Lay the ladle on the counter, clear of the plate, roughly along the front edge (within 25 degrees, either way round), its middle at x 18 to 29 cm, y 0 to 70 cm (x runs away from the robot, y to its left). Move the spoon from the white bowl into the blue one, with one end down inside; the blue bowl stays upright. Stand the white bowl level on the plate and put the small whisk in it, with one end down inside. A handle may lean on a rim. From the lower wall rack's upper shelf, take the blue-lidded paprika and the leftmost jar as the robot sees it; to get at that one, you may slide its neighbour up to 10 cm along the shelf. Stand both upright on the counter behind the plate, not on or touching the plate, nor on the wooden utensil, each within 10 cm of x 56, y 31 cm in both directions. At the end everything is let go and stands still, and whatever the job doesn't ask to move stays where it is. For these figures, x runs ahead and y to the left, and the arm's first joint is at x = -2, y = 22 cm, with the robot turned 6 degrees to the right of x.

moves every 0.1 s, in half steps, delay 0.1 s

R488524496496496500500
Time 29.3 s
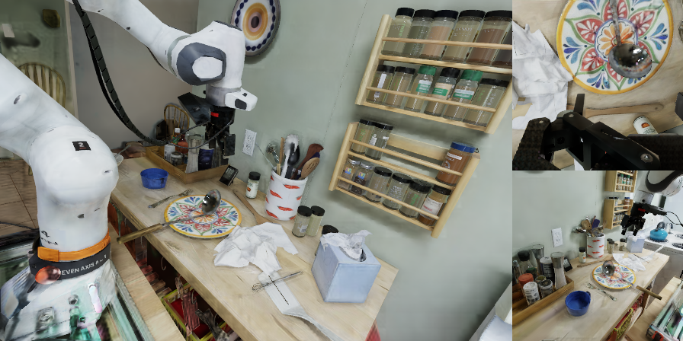C522 R483568427501598521447483583088e399477331

R476546492492494502500
R466566490488490502500
R464576492486488500500
R464580492486486498500
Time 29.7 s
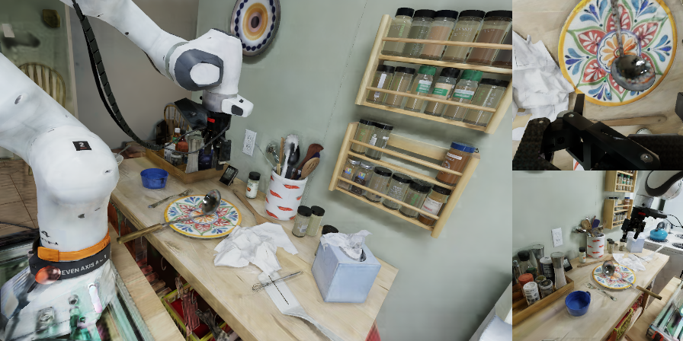C522 R478575425498599516445485582088e400477332

R466580492488486498500
R468580492488486498500
R468580492488486498500
R468580492486486498500
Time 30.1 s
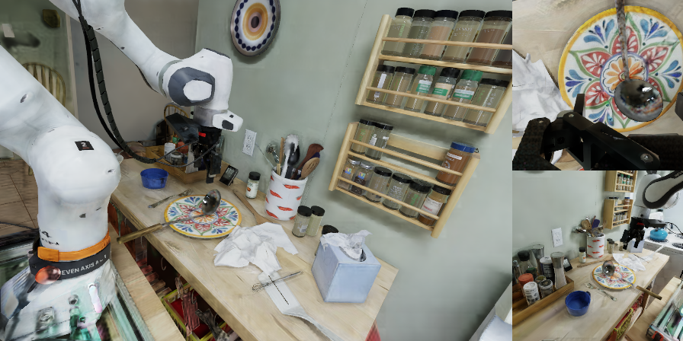C522 R472587423496599510441490580088e402475334

R468580492486486498500
R470576492486486498500
R474568494488488498500
R480556496490490496500
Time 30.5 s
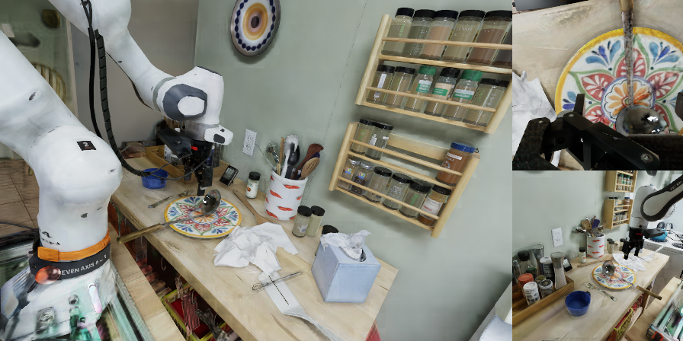C522 R467598422495600503436495577088e406473338

R490538498494492496500
R492530500494494496500
R494526500496496496500
R494524502496496496500
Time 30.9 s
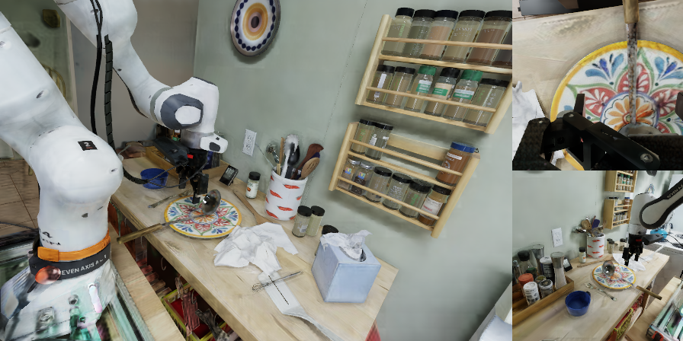C522 R465603421495600499434497575088e408472342

R494524500496496496500
R494524500496496496500
R494522500496496496500
R494522502496496496500
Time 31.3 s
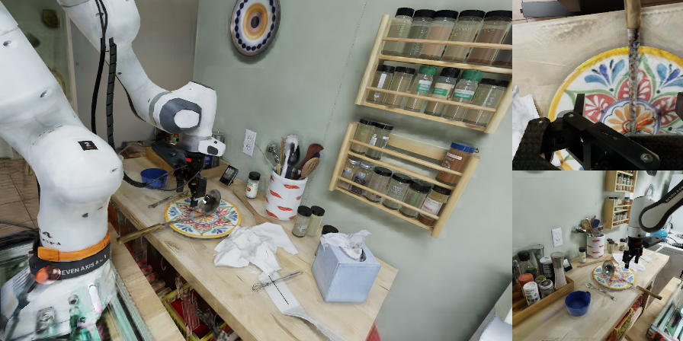C522 R463606420495600498432498574088e410471344

R496518502
R498514504
R500508504
R502504504
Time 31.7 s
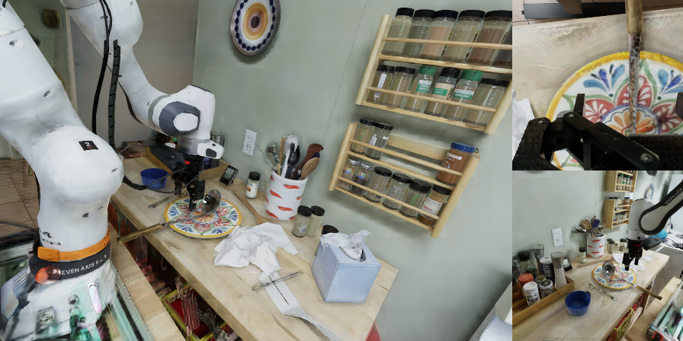C522 R462608420494600496431499573088e411471345

R502502504
R504502504
R502502502
hold
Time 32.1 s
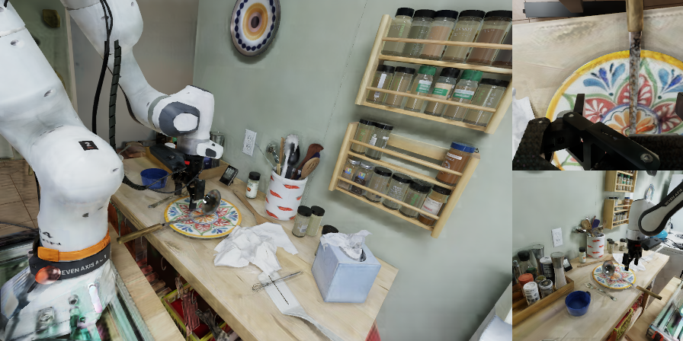C522 R463608421496600496431500573088e411471346

hold
hold
hold
hold
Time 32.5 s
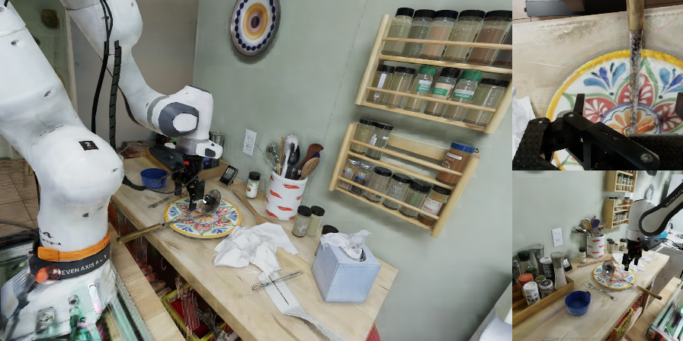C522 R463608420496600496431500573088e411471346

R490510498496498504484
R482520496492494508484
R472530496490492510471
R468536496488490514481
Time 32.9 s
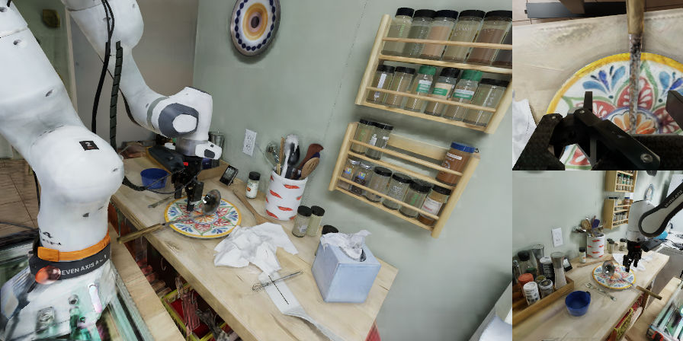C522 R461610420495600494430501572071e413470348

R468536498488488514460
R470536500488488516467
R474538502488488514477
R476544504490488514488
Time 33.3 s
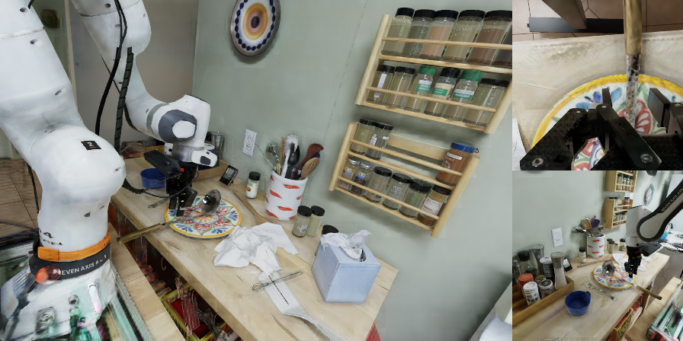C522 R456616418490599487428502569032e418469353

R482554502494490510500
R488562502498492508500
R492556500498494506500
R494548498500494506500
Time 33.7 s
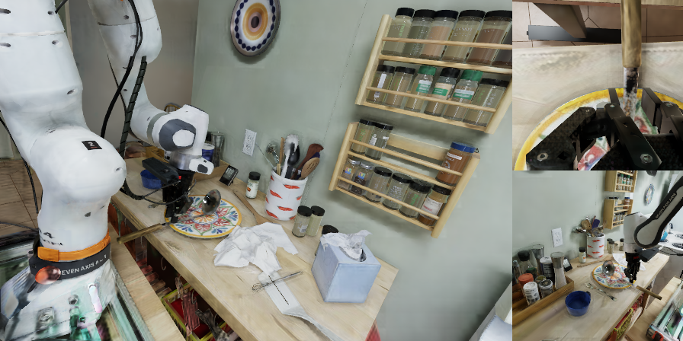C522 R453623418488598485426502568030e423469361

R496532498500496506500
R500516500500496504500
R502508502
R502504502
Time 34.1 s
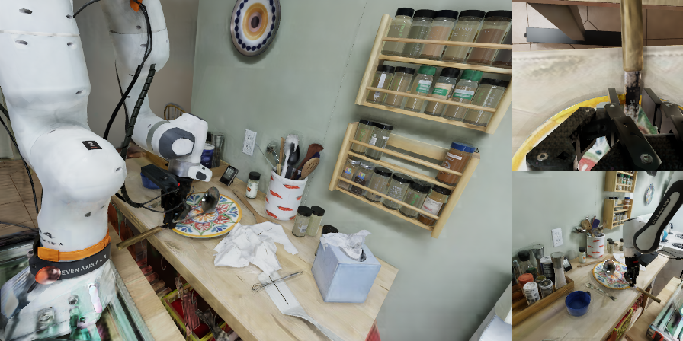C522 R452627417487598484426501568030e426470365

R502504502500496504470
R502502502500496504470
R502504502500496504474
R502504500500498502484
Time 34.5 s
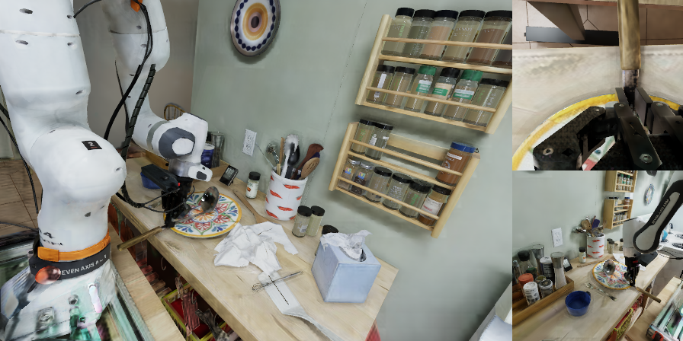C522 R453627418487598484425501567009e427470366

R502504498500498502491
R502504498500498502491
R502468498500498502491
R502434498
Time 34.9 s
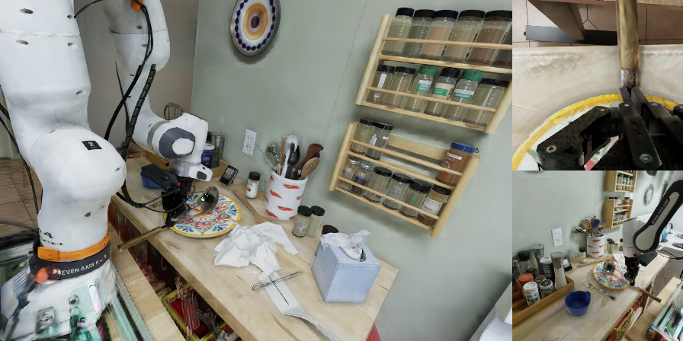C522 R453627418487598484425501566008e426469364

R502400498
R502372496
R502390496
R500418494
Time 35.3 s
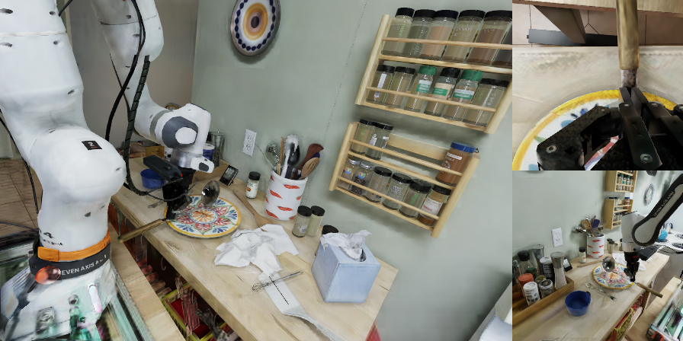C522 R453616418487598482424501565008e421469358

R498448492
R494470490
R494478488
R492482488
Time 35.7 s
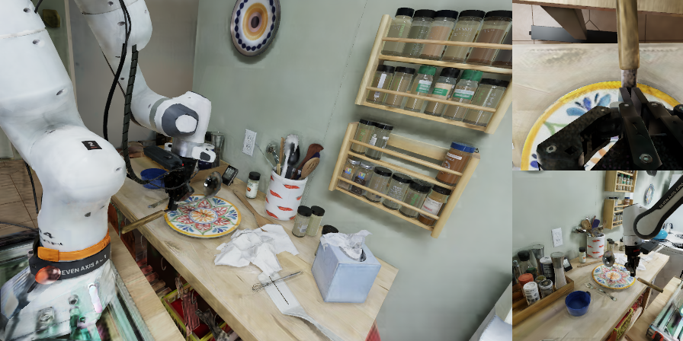C522 R453612418488598483424502565008e416469351

R494482492
R496484496
R498488498
R498494500
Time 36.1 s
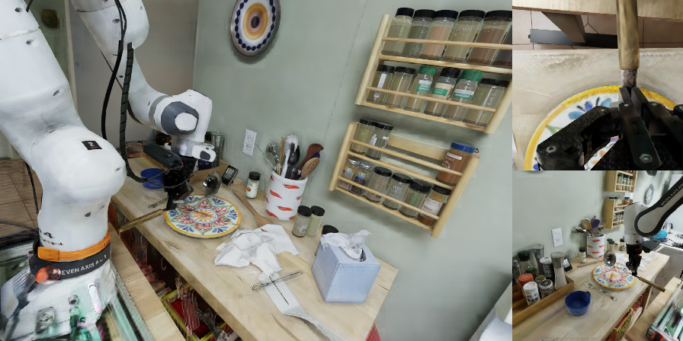C522 R453610417487598484425500566008e414470349

hold
hold
R498504502
R500504502
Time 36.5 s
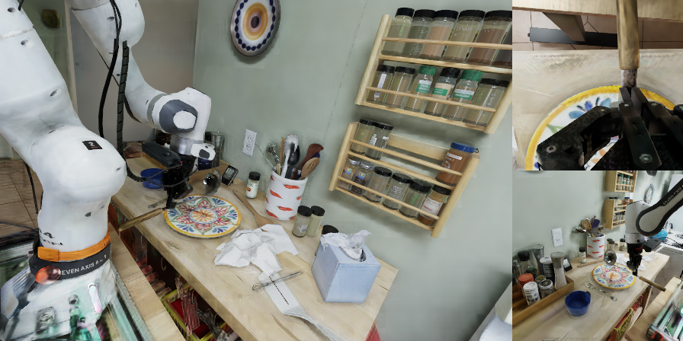C522 R453609417487598485425500566008e413470348

R500504502
R500504502
R500504502
R500504502
R500504502
R502502504
R502502504
R502500506
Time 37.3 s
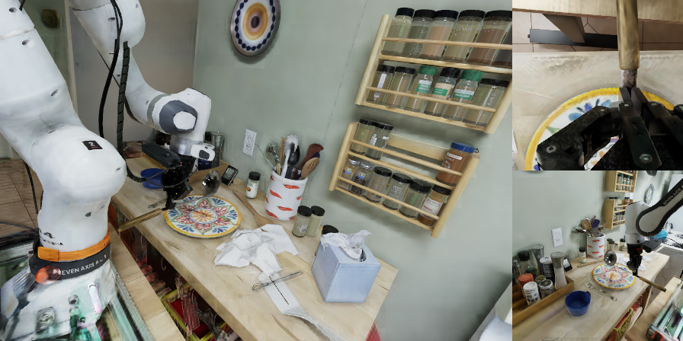C522 R452610417486598484425500566008e414470348

R502500506
R504498506
R504498506
R502500504
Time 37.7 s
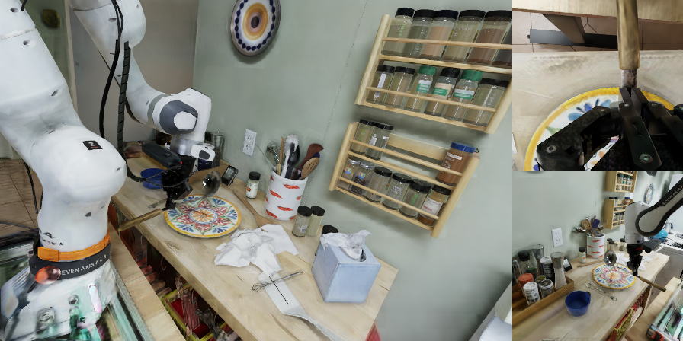C522 R453610417486598484425500566008e414470348

hold
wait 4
R484500512500486500491
R468500522500470500491
R454500532500454500491
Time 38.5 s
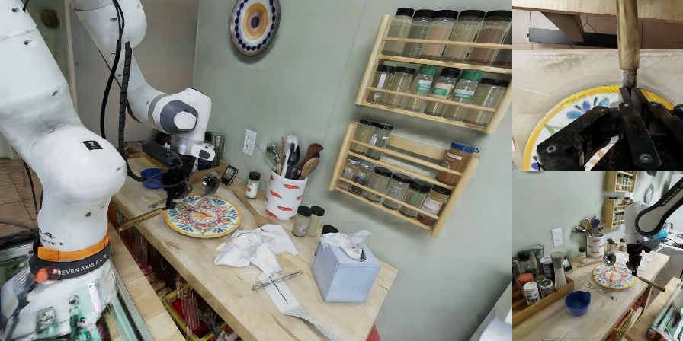C522 R451610418487598484422500563008e415470349

R446502536498446500491
R446502538498442498491
R448502538498442498491
R452502536498440498491
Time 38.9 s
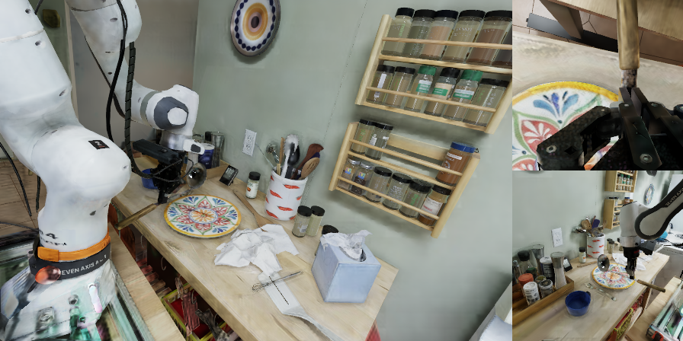C522 R442610424491598481409499542008e416470350

R454502536498440498491
R454502536496440498491
R452502538496440498491
R452502538496440498491
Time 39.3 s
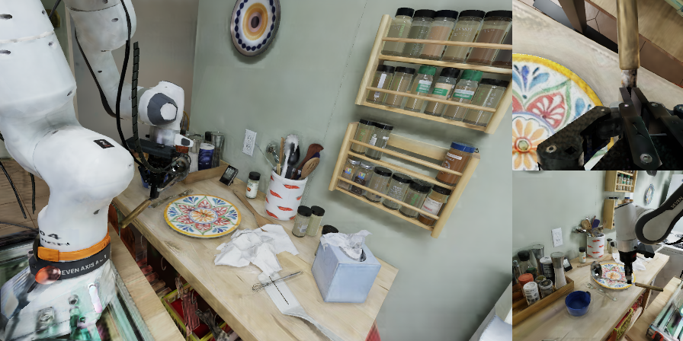C522 R434610430496598479401500516008e417469353

R452504538498440498491
R452502538498440498491
R452502540498440498491
R452502540498440498491
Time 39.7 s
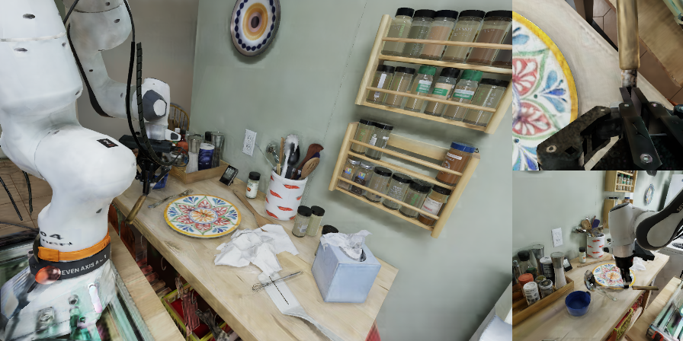C522 R426610435502598479401500488008e418469358

R452502540498440498491
R452502542498440498491
R450502542498440498491
R450502542498440498491
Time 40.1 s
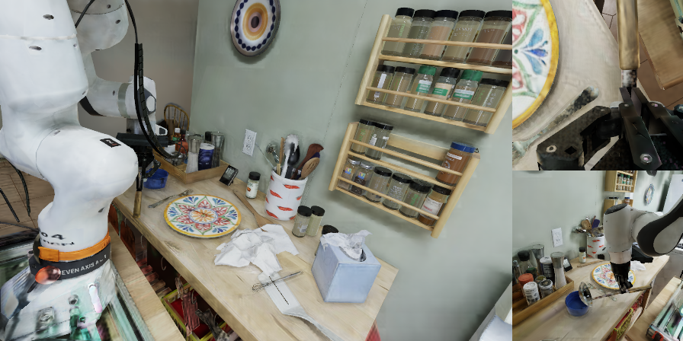C522 R418610441508598480408500462008e419469362

R450502542498440498491
R456512538498446498491
R462522534498452498491
R476548524498464498491
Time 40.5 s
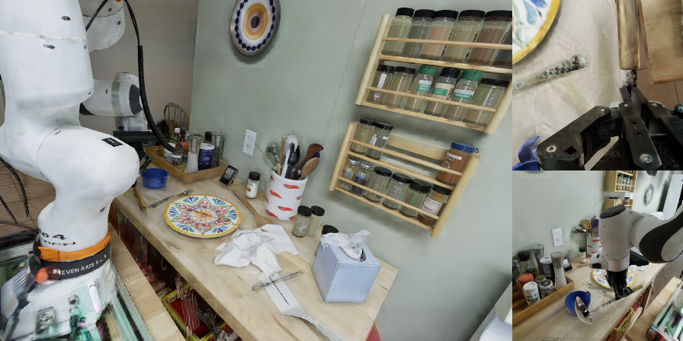C522 R411611446514597483420501440008e419470368

R486562516498476498491
R494558510498484500491
R498554506498492500491
R502546508
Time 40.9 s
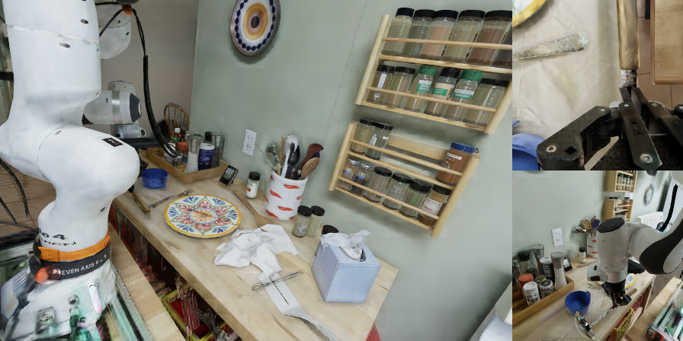C522 R408619447515597483427499432008e421472377

R506540508
R508534508
R508530508
R508520508
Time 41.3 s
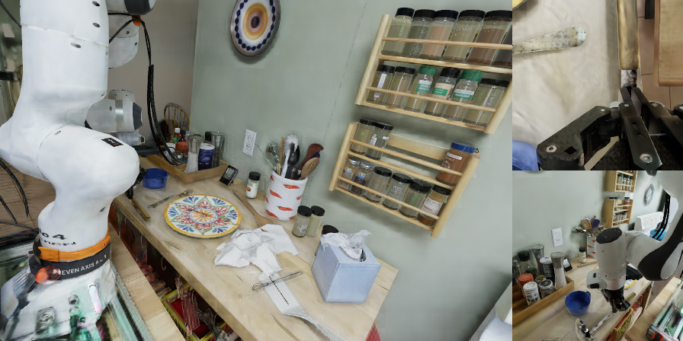C522 R408625447515597482427498431008e423474383

R508516508
R508514506
R510516506
R510518506
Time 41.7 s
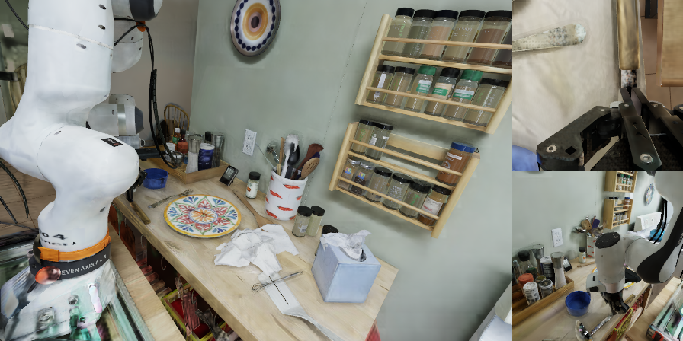C522 R408627447515597482427498431008e424475386

R508516506
R508510504
R508510502
R506510502
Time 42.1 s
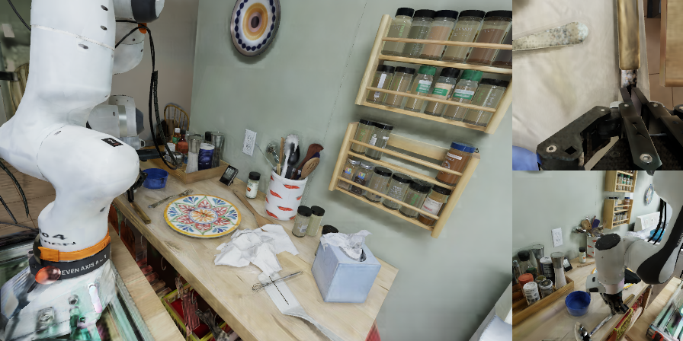C522 R408628448515597483427499431008e425475386

R506510502
R506510502
R506510500
R506510498
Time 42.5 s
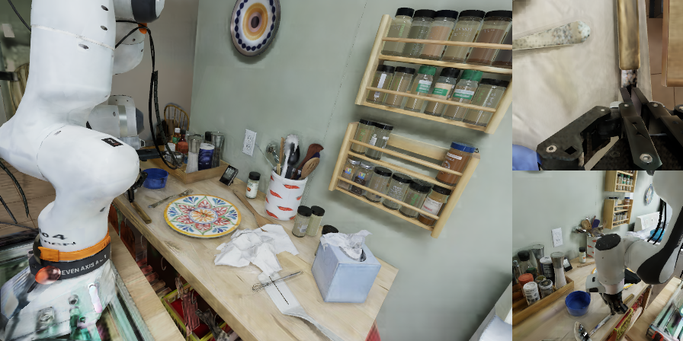C522 R408628448516597484427501431008e425475387

R504510498
R504510496
R504510496
R504510496
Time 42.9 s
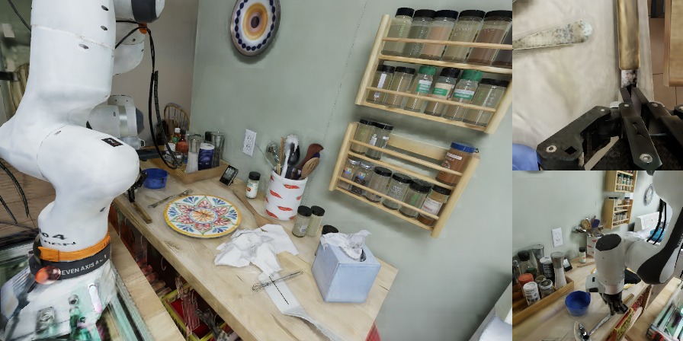C522 R408628448517597484427501431008e425475387

R504510496
R504510496
R504510496498502500516
R504508496498502500516
R502508496498500500516
R502502498498500500506
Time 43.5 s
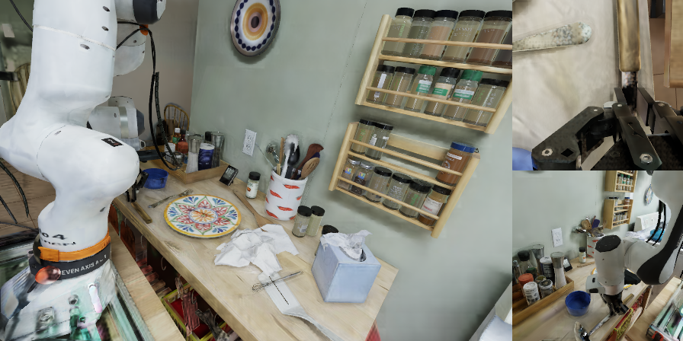C522 R409629448516597483427500432025e425476388

R500500500
R500500500500500500500
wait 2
R492452508
R484404516
R500366516500504500500
R522334510500504498500
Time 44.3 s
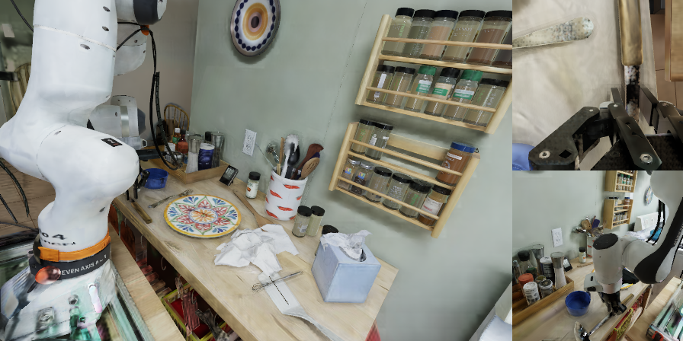C522 R408625451514598483425499434025e424475384

R528360496500500496514
R550394480500502496514
R564428464498506498511
R580448456498510500500
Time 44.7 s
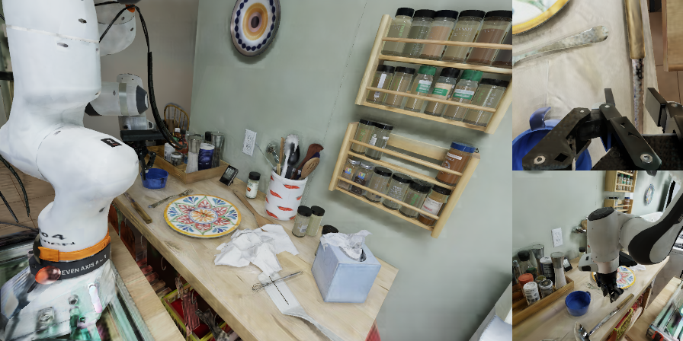C522 R414610454515598485422502437039e422471373

R590454454498512502500
R592452454498512502500
R588448454498512502500
R584446454498512502512
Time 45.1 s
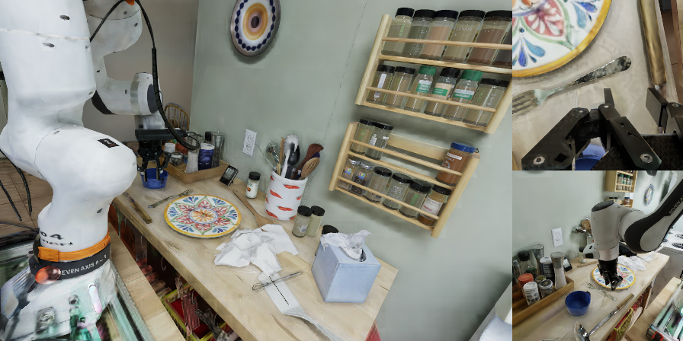C522 R429607452514598483417502445039e422470368

R582446454500512504511
R578446456500512504508
R578448456500512504500
R576448458500512504500
